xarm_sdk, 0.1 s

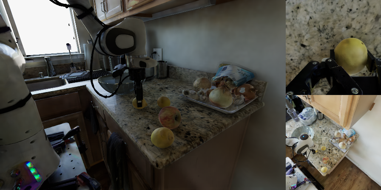R 418 20 36, 1 0 -100, 47 88 0, 52. Camera 104 -481 305, 52 77 -37, 82 -57 -4
arm.set_servo_cartesian([418.3, 19.7, 36.3, 179.8, 0.3, 151.9])
arm.set_gripper_position(501)

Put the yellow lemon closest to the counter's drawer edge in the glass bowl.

arm.set_servo_cartesian([425.1, 44.2, 103.0, 178.4, 0.5, 149.8])
arm.set_gripper_position(112)
